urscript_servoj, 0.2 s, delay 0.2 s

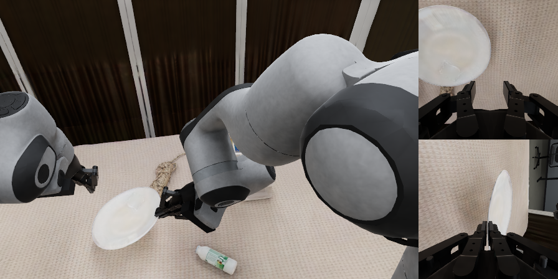R joints 6 9 24 -143 103 146 82, 416 82 129, 16 76 -63, 13 61 78, 3. L joints -18 -19 24 -155 13 152 130, 452 276 211, 26 0 -97, 1 100 0, 42. Camera -59 -19 799, 74 -5 -67, -9 -100 -3
servoj([0.1067, 0.1493, 0.4258, -2.4915, 1.8024, 2.5514, 1.4248]) # right
rq_move(247) # right
servoj([-0.3212, -0.3277, 0.4152, -2.7054, 0.2244, 2.6534, 2.2681]) # left
rq_move(128) # left

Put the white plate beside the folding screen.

servoj([0.1739, 0.3795, 0.4379, -2.3181, 1.9162, 2.6454, 1.2883]) # right
rq_move(255) # right
